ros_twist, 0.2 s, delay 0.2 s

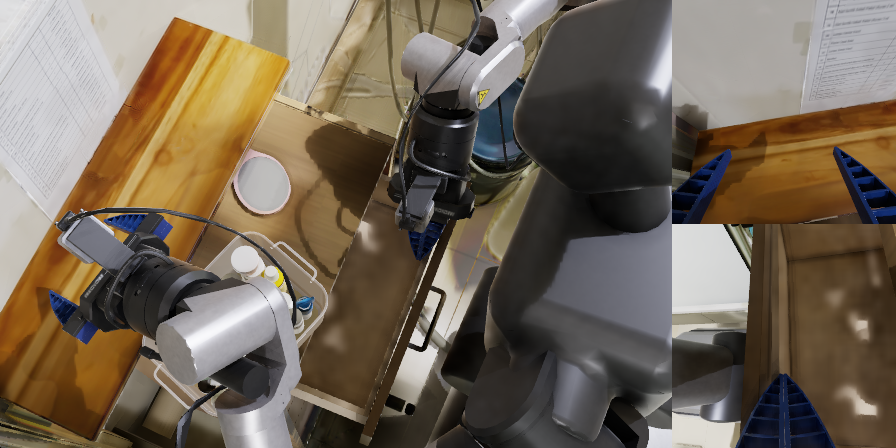R 181 -19 -65, -16 59 -79, 99 4 -17, 0. L 535 227 148, 81 -10 -57, -14 -99 -2, 102. Camera 146 366 1112, 13 -30 -95, -91 -41 0

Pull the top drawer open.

right_twist: {linear: {x: -0.071, y: -0.007, z: 0.006}, angular: {x: -0.04, y: 0.09, z: -0.04}}
right_gripper: {position: 0.000}
left_twist: {linear: {x: 0.000, y: 0.000, z: 0.000}, angular: {x: 0.00, y: 0.00, z: 0.00}}
left_gripper: {position: 0.102}
